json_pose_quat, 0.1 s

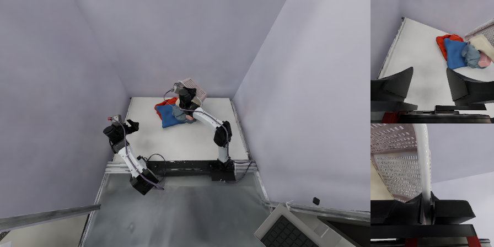R 481 -78 361, 96 -27 -5, -5 -35 93, 11. L 258 380 229, 96 -4 -27, 5 -94 33, 88. Camera -178 16 957, 52 -3 -85, -2 -100 3
{"right": {"position": [0.481, -0.078, 0.361], "rotation": [0.465, 0.647, 0.328, 0.508], "gripper": 0.011}, "left": {"position": [0.258, 0.380, 0.229], "rotation": [0.116, 0.787, 0.121, 0.593], "gripper": 0.088}}

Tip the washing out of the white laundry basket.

{"right": {"position": [0.456, -0.068, 0.423], "rotation": [0.502, 0.553, 0.288, 0.599], "gripper": 0.000}}
